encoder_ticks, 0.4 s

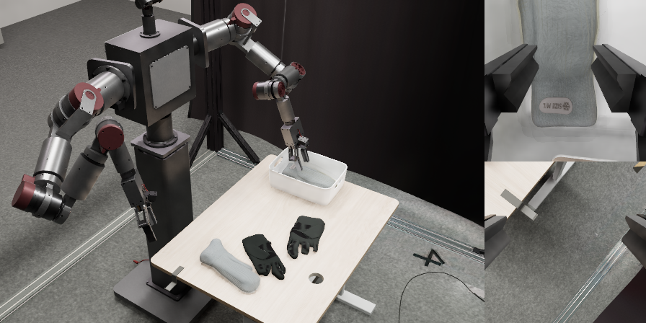R joints 137 -27 -87 -122 85 129 12, 322 -456 244, 32 3 -95, 63 -75 19, 82. L joints 37 69 -20 -99 -40 103 -82, 410 319 83, 26 17 -95, 2 -98 -17, 44. Camera 1203 -1302 1317, -46 69 -56, 83 56 0
3604,1741,1056,655,3016,3512,2184,82,2473,2830,1816,923,1587,3219,1117,44

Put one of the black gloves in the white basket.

3601,1741,1058,651,3018,3512,2187,82,2380,2861,1813,892,1547,3258,1213,44
